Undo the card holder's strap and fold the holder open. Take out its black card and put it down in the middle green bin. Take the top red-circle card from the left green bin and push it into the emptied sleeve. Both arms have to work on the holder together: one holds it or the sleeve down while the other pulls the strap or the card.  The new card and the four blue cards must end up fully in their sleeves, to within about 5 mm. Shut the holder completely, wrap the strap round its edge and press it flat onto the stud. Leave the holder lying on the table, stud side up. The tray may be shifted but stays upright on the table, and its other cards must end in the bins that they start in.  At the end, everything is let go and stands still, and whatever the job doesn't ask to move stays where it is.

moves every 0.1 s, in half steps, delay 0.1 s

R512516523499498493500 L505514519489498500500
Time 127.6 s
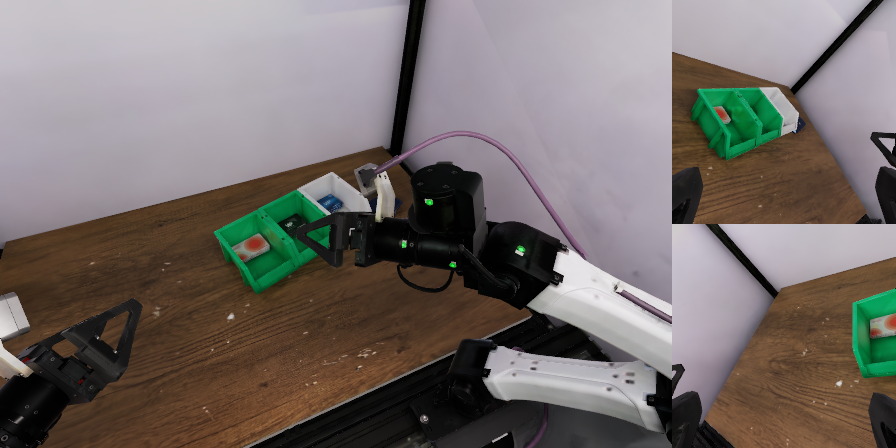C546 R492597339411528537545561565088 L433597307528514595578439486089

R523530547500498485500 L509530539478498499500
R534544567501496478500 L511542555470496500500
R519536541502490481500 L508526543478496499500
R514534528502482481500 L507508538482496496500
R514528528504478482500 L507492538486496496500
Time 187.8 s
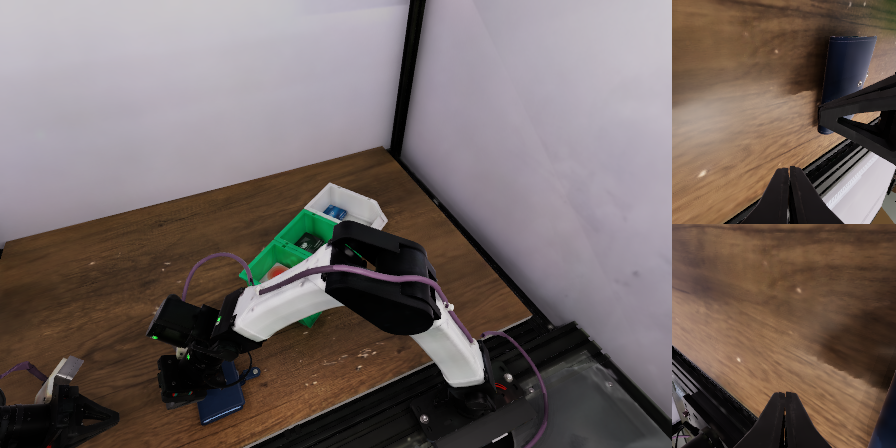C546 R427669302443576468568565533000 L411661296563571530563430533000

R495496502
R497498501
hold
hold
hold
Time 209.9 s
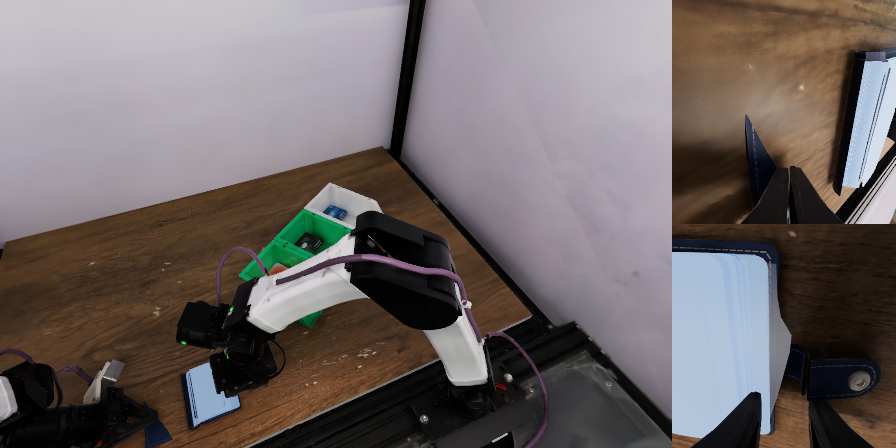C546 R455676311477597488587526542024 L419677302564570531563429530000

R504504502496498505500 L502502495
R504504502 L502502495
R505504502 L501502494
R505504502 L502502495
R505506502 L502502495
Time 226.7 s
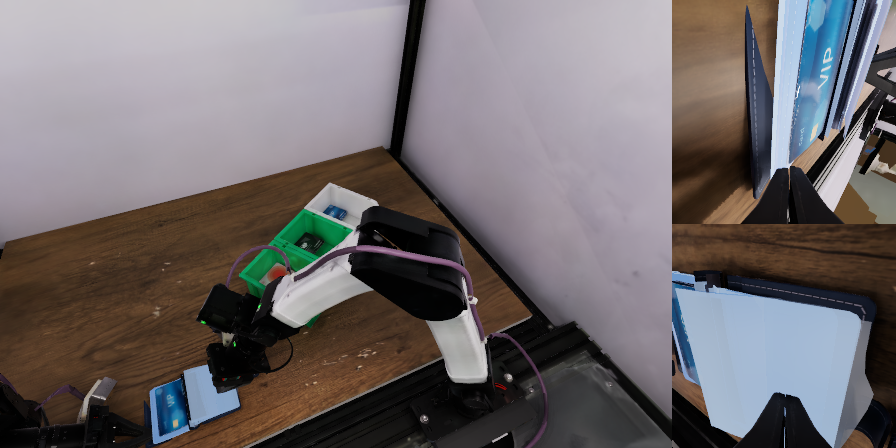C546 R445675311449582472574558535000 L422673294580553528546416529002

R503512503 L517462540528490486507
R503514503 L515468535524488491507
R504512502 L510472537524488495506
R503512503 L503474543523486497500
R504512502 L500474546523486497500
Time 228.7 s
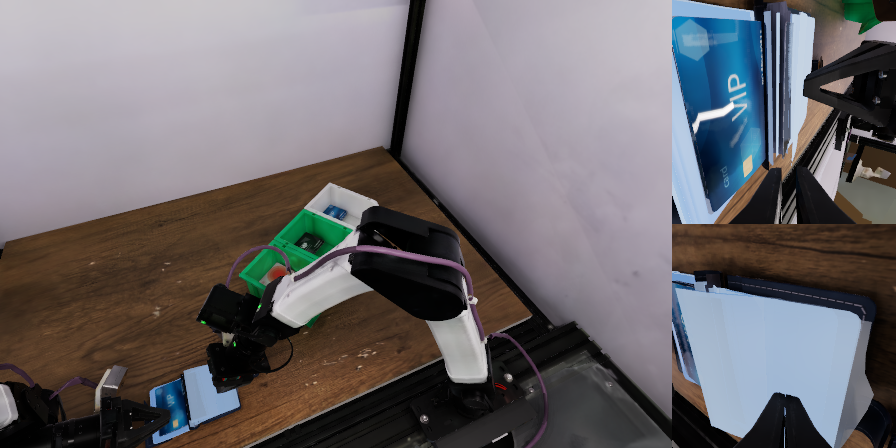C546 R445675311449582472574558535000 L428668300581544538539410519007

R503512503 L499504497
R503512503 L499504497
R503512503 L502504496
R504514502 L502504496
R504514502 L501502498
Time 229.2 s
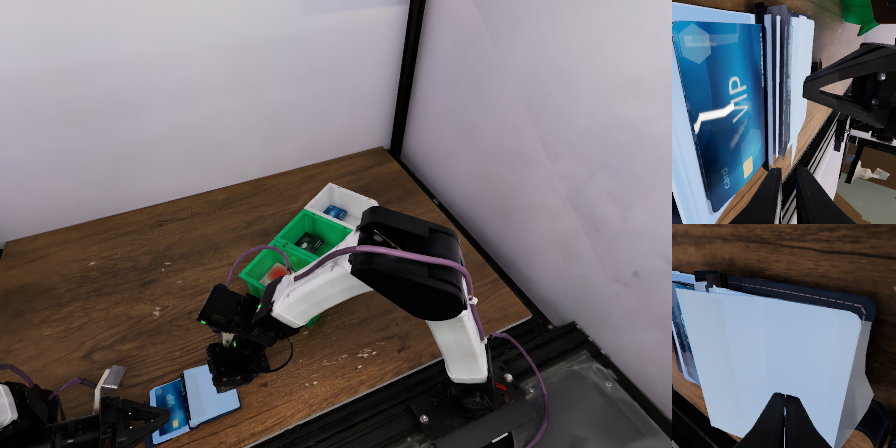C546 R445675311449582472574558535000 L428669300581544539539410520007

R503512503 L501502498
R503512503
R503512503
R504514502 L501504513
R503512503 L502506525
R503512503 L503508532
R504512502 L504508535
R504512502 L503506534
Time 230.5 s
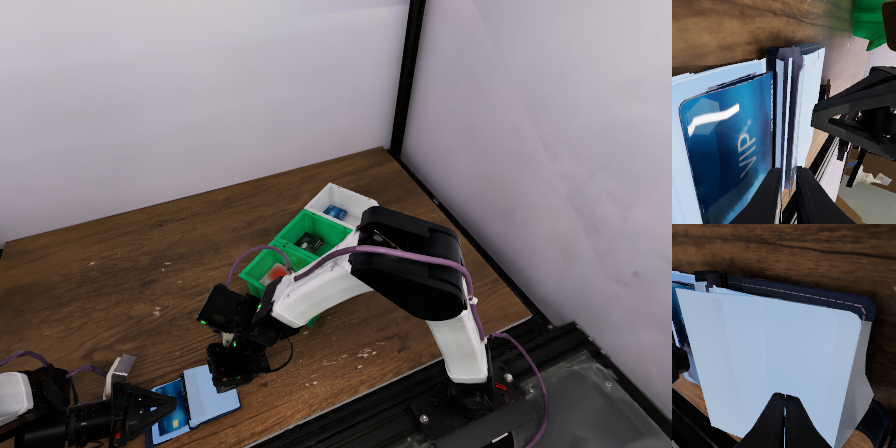C546 R445675311449582472574558535000 L429672306581546537540411523007

R503512503 L507506514
R503512503 L507504510
R504512502 L507500505
R504512502 L508498501
R503512503 L509496500
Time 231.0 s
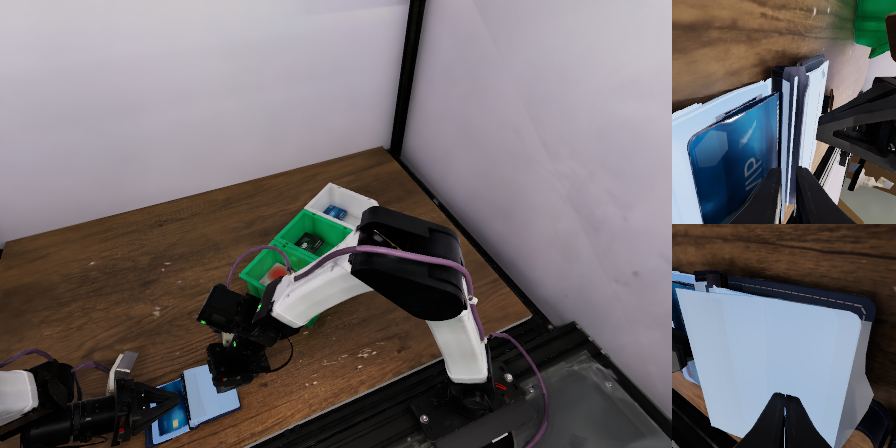C546 R445675311449582472574558535000 L428673308580546538540411522007

R503512503 L509496500
R503514503 L510496498
R504514502 L506498496
R504512502 L504500495
R504512502
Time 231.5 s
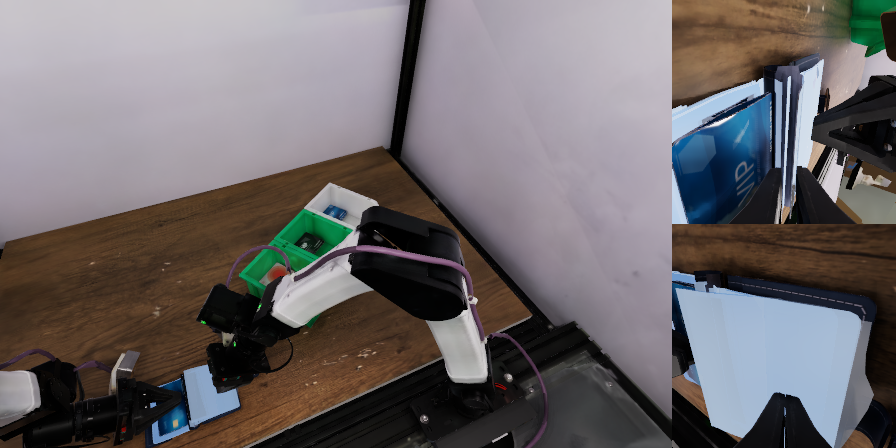C546 R445675311449581472574558535000 L430672308581544538539410521007

R504512502
R503512503
R504512502
R504512502
R504512502 L502500501
R504512502 L505500504
R503512503 L507500505
R503512503 L508500506
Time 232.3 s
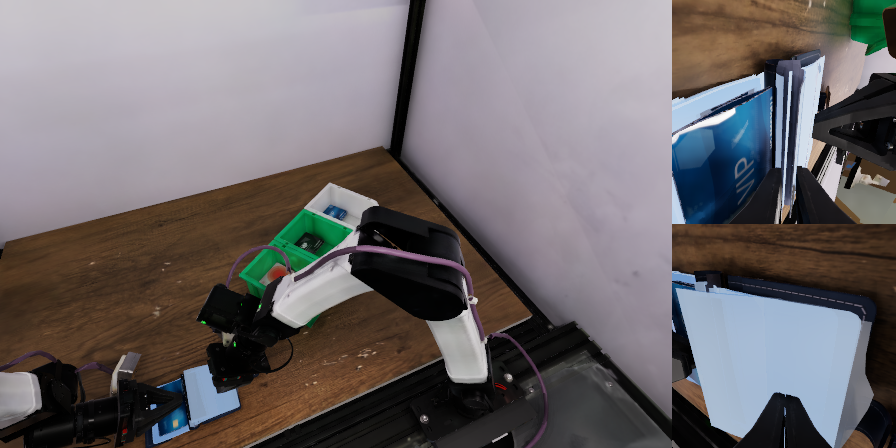C546 R445675311449581472574558535000 L430673307581544538539410522007

R504512502 L508500508
R504512502 L507498510
R504512502 L502496510
R504512502 L500496509
R503512503 L499496508
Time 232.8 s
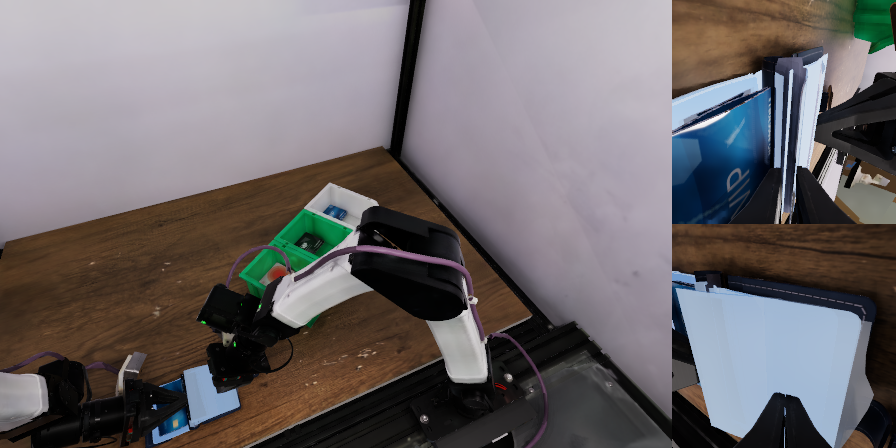C546 R445675311449581472574558535000 L432673308581544537539411522007

R503512503 L498496505
R504512502 L498494504
R504512502 L498494504
R504512502 L498494504
R503512503 L498496504
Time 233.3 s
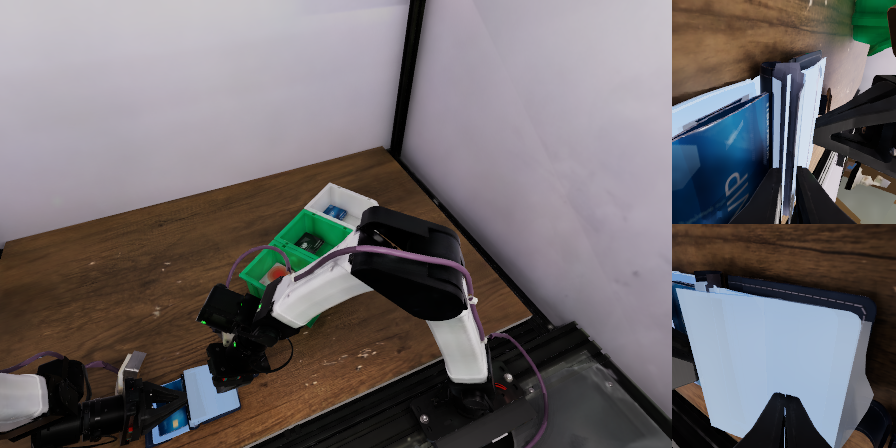C546 R445675311449581472574558535000 L432673308581544538539410521007

R504512502
R504512502
R504512502
R504512502
R504512502
R504512502 L499500502500500500494
R503512503 L499500502500500500494
R503512503
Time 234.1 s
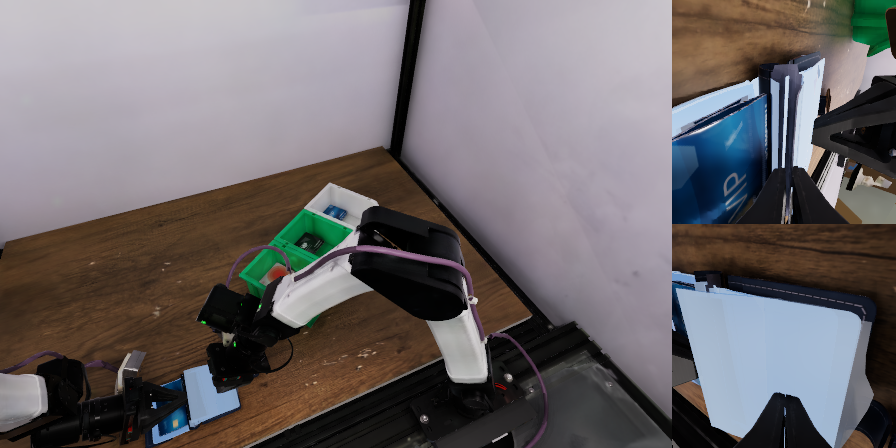C546 R445675311449581472574558535000 L432673308581545538539411522001

R504512502
R504512502
R504512502
R504514502
R504512502
R504514502
R504514502
R504514502
R504514502
R504514502
R504514502
R504514502
R504514502
R504514502
R504514502
R504514502
R504514502 L502498501500500500514
R504514502 L502498501500500500508
R504514502 L500500500500500500507
R504512502 L500506496
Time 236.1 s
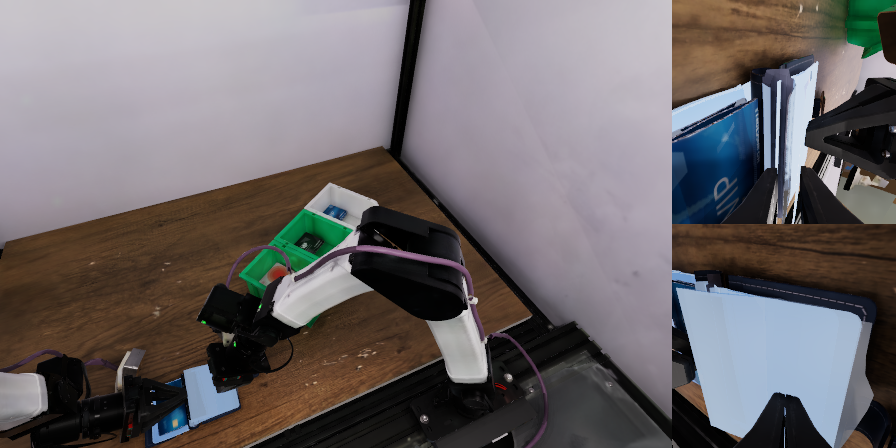C546 R445675311449581472574558535000 L432672309581544539538410521009

R504512502 L500504496
R504514502 L500504496
R504512502 L500504496
R504512502 L500504496
R504512502 L500504496
R504512502 L500504496
R504512502 L500504496
R504512502 L500504496
R504512502 L500504496
R504512502 L500504496
R504512502 L501504498
R504512502 L501504498
R504512502 L502504496
R504512502 L502502496
R504512502
R504512502
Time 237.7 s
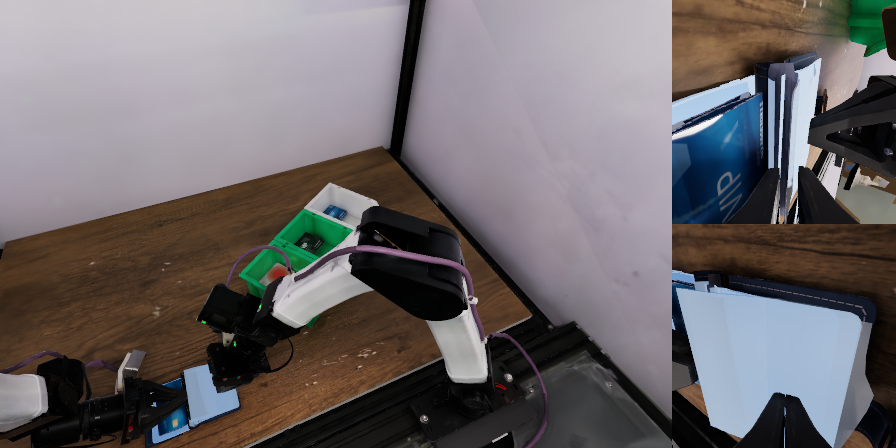C546 R445675311449581472574558535000 L432672309581544538539410521009

R504512502
R504512502
R504512502 L501502503
R504512502 L505500504
R504512502 L505500504
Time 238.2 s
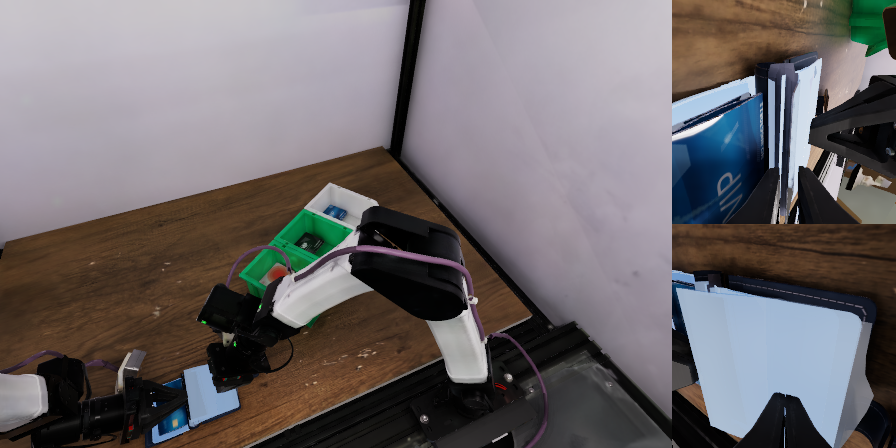C546 R445675311449581472574558535000 L432673309581545538539411521009

R504512502
R504512502
R504512502
R504512502
R504512502
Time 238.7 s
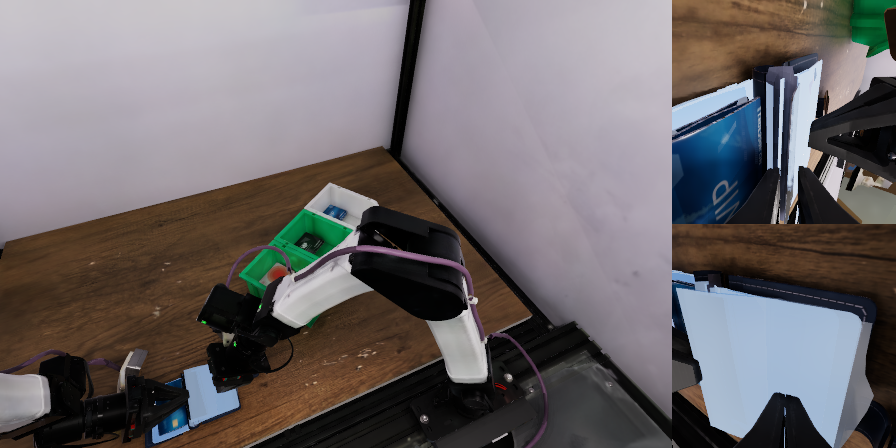C546 R445675311449581472574558535000 L432673309581545538539411522009

R504512502
R504512502
R504512502
R504512502
R504512502
R504512502
R504512502
R504512502 L500500500500500500492
R504512502 L500500500500500500492
R504512502 L502496501
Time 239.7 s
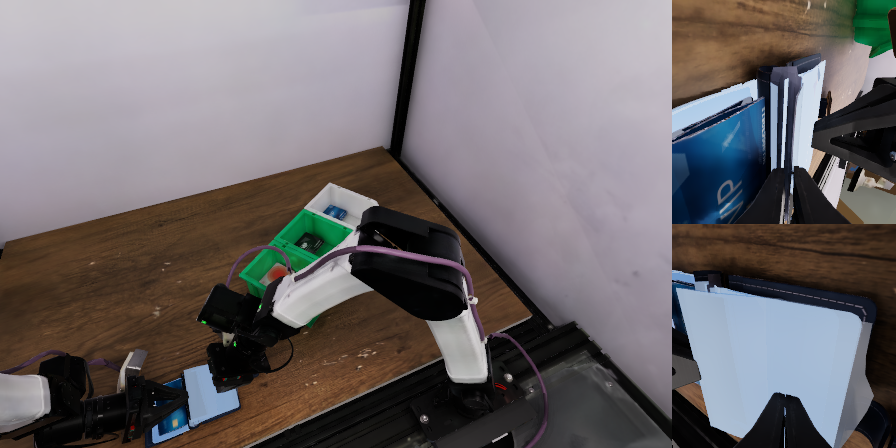C546 R445675311449581472574558535000 L432673309580546538540411522003

R504512502
R504512502
R504512502
R504512502
R504512502
R504512502
R504512502
R504512502
R504512502
R504512502
R504512502
R504512502
R504512502
R504512502
R504512502
R504512502 L500498500501500498514
R504512502 L500498500501500498507
R504512502 L500498500501500498505
R504512502 L498504499
R504512502
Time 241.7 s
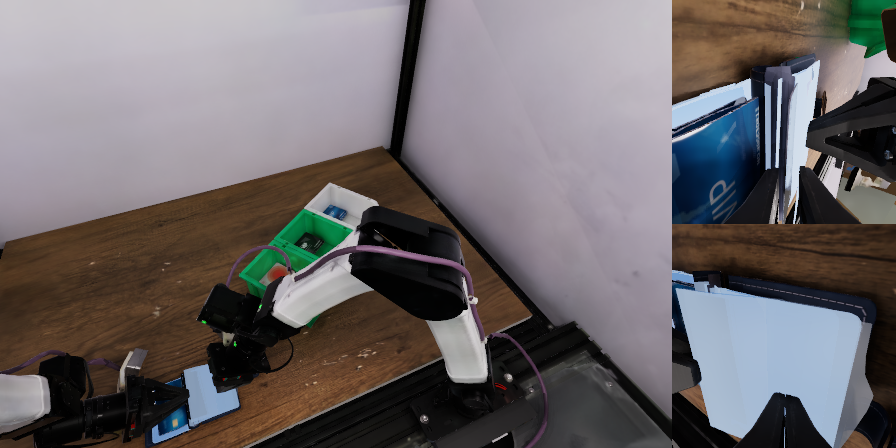C546 R445675311449581472574558535000 L432672309581544538539410522009

R504512502
R504512502
R504512502
R504512502
R504512502 L496502498
R504512502 L495500498
R504512502 L495500498
R504512502 L496500498
R504512502
R504512502
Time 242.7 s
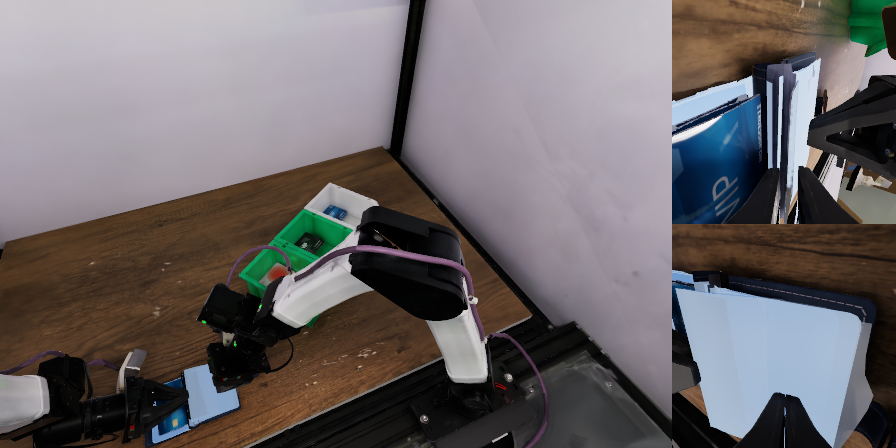C546 R445675311449581472574558535000 L432672309581544538539410521008

R504512502
R504512502
R504512502
R504512502
R504512502
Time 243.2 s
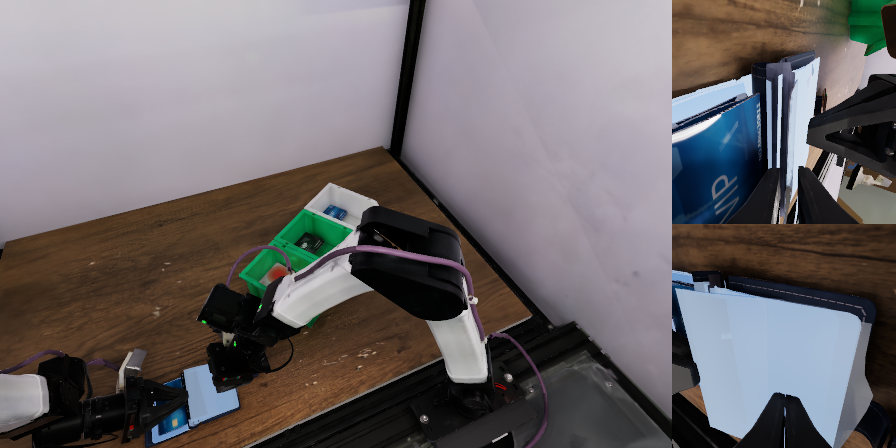C546 R445675311448581472573558535000 L432672309581545538539410521008

R504512502
R504512502
R504512502
R504512502
R504512502 L499502502502500501492
R504512502 L499502502502500501492
